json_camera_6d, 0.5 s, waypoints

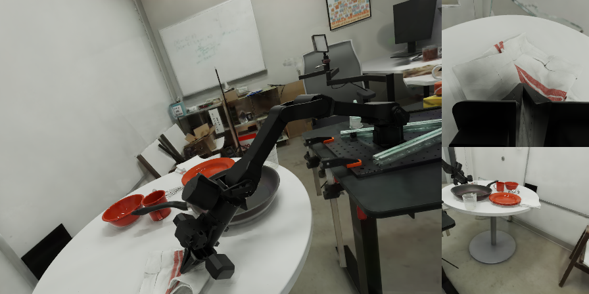R -84 284 499, -54 84 -1, -60 -39 70, 0. Camera 414, -30 -90 -31
{"arm": {"position": [-0.084, 0.284, 0.499], "rotation": [-0.585, -0.385, -0.714, -0.601, -0.386, 0.700], "gripper": 0.000}}

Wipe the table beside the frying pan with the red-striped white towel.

{"arm": {"position": [-0.054, 0.276, 0.492], "rotation": [-0.579, -0.389, -0.716, -0.596, -0.397, 0.698], "gripper": 0.000}}
